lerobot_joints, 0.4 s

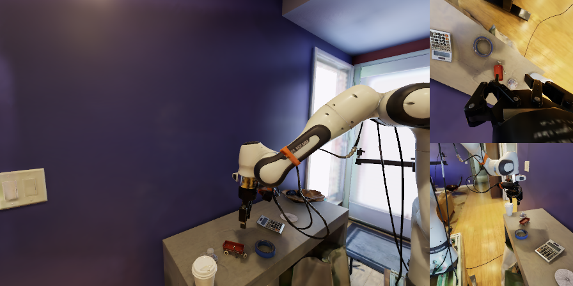R joints 3 5 14 -127 -5 136 0, 530 159 205, 7 -1 -100, -36 93 -3, 73. Camera 135 740 636, 70 -71 -13, -71 -70 -1
{"j1.pos": 3.3, "j2.pos": 4.7, "j3.pos": 13.8, "j4.pos": -127.3, "j5.pos": -4.8, "j6.pos": 136.0, "j7.pos": 0.2, "grip.pos": 83}

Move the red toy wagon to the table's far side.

{"j1.pos": 2.8, "j2.pos": 17.6, "j3.pos": 12.3, "j4.pos": -116.3, "j5.pos": -7.5, "j6.pos": 135.8, "j7.pos": -2.2, "grip.pos": 84}
